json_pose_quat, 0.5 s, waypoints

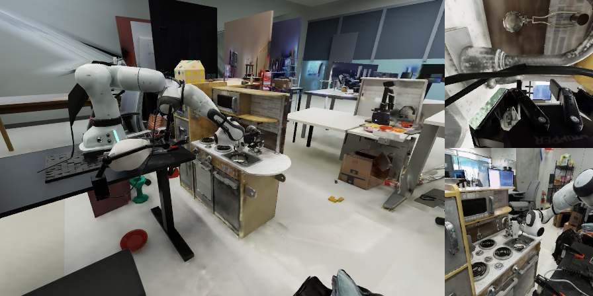R 866 -245 125, 97 -19 -13, 13 -1 99, 55. Camera -111 -1161 590, 53 76 -38, 82 -58 0
{"arm": {"position": [0.866, -0.245, 0.125], "rotation": [0.513, 0.575, 0.483, 0.415], "gripper": 0.055}}

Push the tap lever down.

{"arm": {"position": [0.860, -0.240, 0.105], "rotation": [0.518, 0.572, 0.480, 0.417]}}
